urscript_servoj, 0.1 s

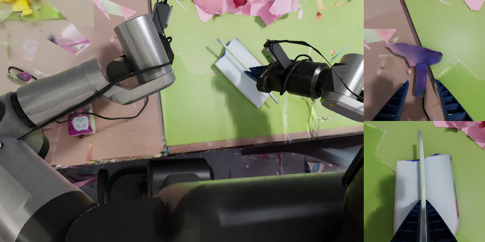R joints -37 -78 59 -122 128 -39 107, 351 -181 41, 35 38 -86, 73 -68 0, 7. L joints -39 47 -45 -120 -144 -82 -139, 390 130 55, 42 -11 -90, -26 -96 0, 52. Camera 135 204 721, 9 -23 -97, -3 -97 23
servoj([-0.6501, -1.3582, 1.0363, -2.1230, 2.2311, -0.6775, 1.8662]) # right
rq_move(237) # right
servoj([-0.6781, 0.8229, -0.7901, -2.0885, -2.5064, -1.4253, -2.4334]) # left
rq_move(125) # left

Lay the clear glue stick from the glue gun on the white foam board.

servoj([-0.6461, -1.3617, 1.0455, -2.1039, 2.2166, -0.6570, 1.8444]) # right
rq_move(255) # right
servoj([-0.6947, 0.8360, -0.7955, -2.0978, -2.4927, -1.4259, -2.4488]) # left
rq_move(123) # left
